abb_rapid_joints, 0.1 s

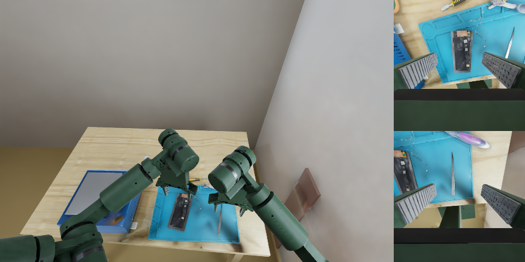R joints 123 -121 54 73 -2 -116 -124, 403 -117 110, 0 0 -100, -18 -98 0, 85. L joints -115 -119 138 -71 -1 108 -40, 464 77 110, 0 0 -100, -24 -97 0, 85. Torso joints 295. Base. Camera 114 -1 829, 71 0 -71, 0 -100 0
T_ROB_R: MoveAbsJ [123.1,-121.0,53.8,72.5,-1.7,-116.3,-124.1], vmax, fine, tool0;
T_ROB_R: g_MoveTo 85.2;
T_ROB_L: MoveAbsJ [-115.3,-119.2,137.5,-70.6,-1.0,108.4,-40.4], vmax, fine, tool0;
T_ROB_L: g_MoveTo 85.2;
Set_torso [295.0];
Set_base [0.0,0.0,0.0];

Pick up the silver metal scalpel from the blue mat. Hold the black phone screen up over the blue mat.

T_ROB_R: MoveAbsJ [123.3,-121.0,54.0,71.5,-1.5,-115.7,-123.9], vmax, fine, tool0;
T_ROB_R: g_MoveTo 46.7;
T_ROB_L: MoveAbsJ [-115.3,-119.1,137.5,-70.1,-1.0,107.6,-40.4], vmax, fine, tool0;
